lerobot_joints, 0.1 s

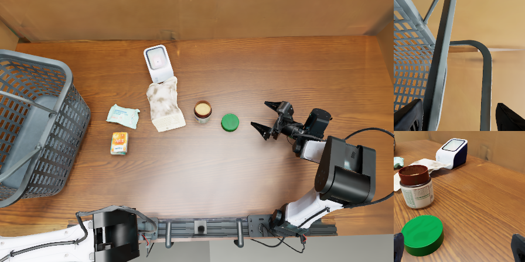R joints -20 108 35 37 -71 -34, 371 -215 94, 58 79 -18, 80 -60 -2, 92. L joints 98 67 75 -35 64 -64, 111 551 406, 84 51 -20, 17 10 98, 55. Camera 52 18 902, 31 -1 -95, -2 -100 0
{"right_j1.pos": -20.5, "right_j2.pos": 108.3, "right_j3.pos": 34.9, "right_j4.pos": 37.5, "right_j5.pos": -70.6, "right_j6.pos": -33.7, "right_grip.pos": 92, "left_j1.pos": 97.9, "left_j2.pos": 67.3, "left_j3.pos": 75.0, "left_j4.pos": -34.9, "left_j5.pos": 64.1, "left_j6.pos": -64.3, "left_grip.pos": 56}

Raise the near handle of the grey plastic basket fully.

{"right_j1.pos": -20.5, "right_j2.pos": 108.3, "right_j3.pos": 34.9, "right_j4.pos": 37.5, "right_j5.pos": -70.6, "right_j6.pos": -33.7, "right_grip.pos": 93, "left_j1.pos": 88.5, "left_j2.pos": 66.6, "left_j3.pos": 81.5, "left_j4.pos": -36.3, "left_j5.pos": 51.8, "left_j6.pos": -74.2, "left_grip.pos": 55}
